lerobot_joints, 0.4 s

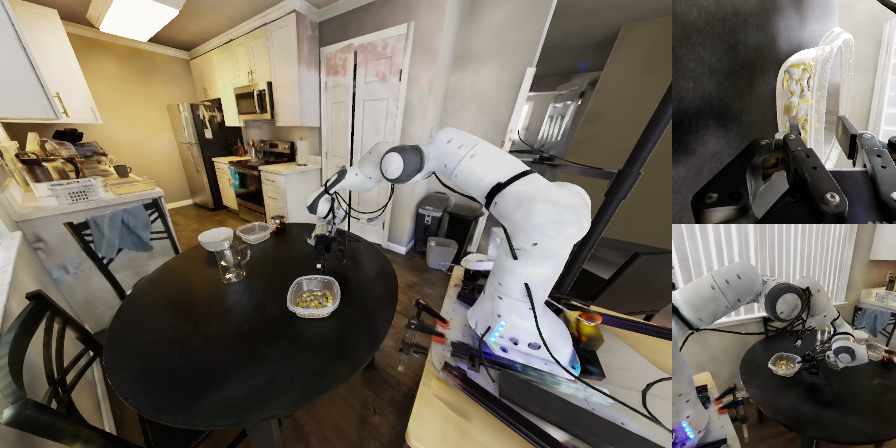R joints -13 64 3 -74 39 88 -57, 560 76 60, -44 77 -46, -21 41 89, 38. Camera 137 582 573, 51 -75 -41, -82 -57 1
{"j1.pos": -13.3, "j2.pos": 64.2, "j3.pos": 3.2, "j4.pos": -74.3, "j5.pos": 39.3, "j6.pos": 88.3, "j7.pos": -56.5, "grip.pos": 43}

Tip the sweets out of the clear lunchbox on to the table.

{"j1.pos": -13.0, "j2.pos": 63.1, "j3.pos": 3.4, "j4.pos": -76.7, "j5.pos": 39.7, "j6.pos": 90.7, "j7.pos": -58.0, "grip.pos": 43}
